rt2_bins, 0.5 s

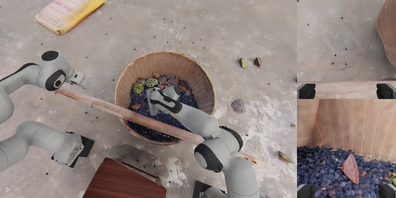R 444 102 283, -28 65 -71, 87 48 9, 78. L 337 517 513, 2 1 -100, -1 -100 -1, 78. Camera 67 -46 1310, 38 13 -92, 33 -94 0

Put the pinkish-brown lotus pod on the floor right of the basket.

0 127 130 126 129 127 130 0 128 128 128 128 128 128 0
